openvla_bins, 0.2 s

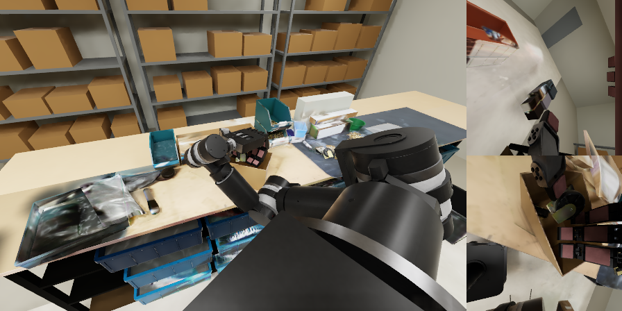R 38 5 846, -18 -13 97, 91 34 22, 34, tips -26 91 162, -17 145 171, -39 144 128, -37 163 103. L -597 550 255, -65 -15 74, 76 -9 65, 122, tips -34 -91 164, 70 -223 214, 65 -250 189, 62 -267 155. Base. Head -44 38. Camera 655, 1 -79 -61

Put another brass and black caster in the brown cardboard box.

128 136 134 128 128 128 71 128 128 128 128 128 128 128 128 128 128 128 128 128 128 128 128 128 128 255 128 128 128 128 128 128 128 128 128 128 128 128 128 128 128 128 128
